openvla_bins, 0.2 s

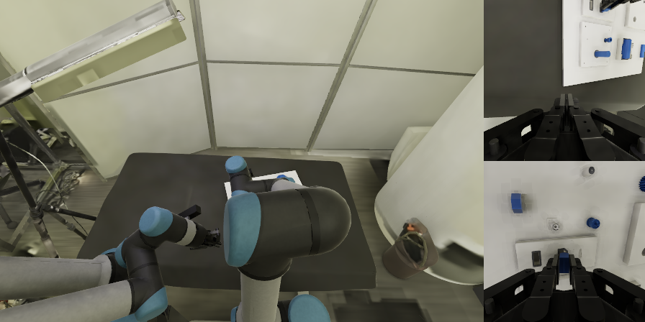R 55 200 1038, 27 66 70, 94 -34 -4, 11. L -90 292 815, 50 47 73, 83 -49 -26, 1. Camera 959, 2 -66 -75

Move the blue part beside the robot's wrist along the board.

127 128 129 128 128 128 0 128 128 128 128 128 128 0
